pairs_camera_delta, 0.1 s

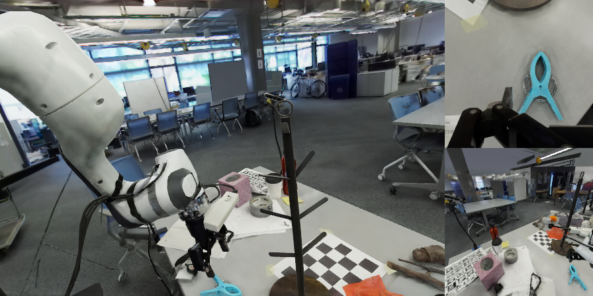R -7 325 616, 38 91 18, -43 34 -83, 87. Camera 609, -16 -94 -31

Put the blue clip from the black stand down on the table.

position x=+0 y=-2 z=-1 rotation rx=-0.1 ry=-0.1 rz=-0.1 grip=-1
